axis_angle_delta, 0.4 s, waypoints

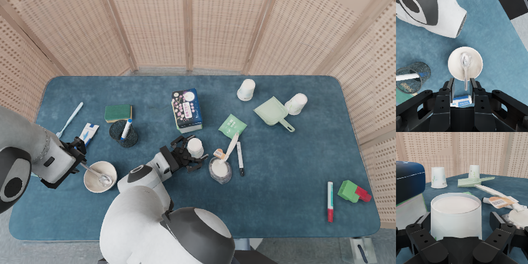R 484 -28 43, 57 -81 -15, -82 -57 1, 85. L 356 328 245, 1 0 -100, -83 56 0, 24. Camera 230 -18 856, 36 0 -93, 2 -100 1

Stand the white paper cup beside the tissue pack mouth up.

right position: 0.5 0.5 -0.7; rotation: 0.16 -0.11 0.98 1.3; gripper: 8.2
left position: 0.1 0.0 0.0; rotation: -0.15 0.87 0.46 0.2
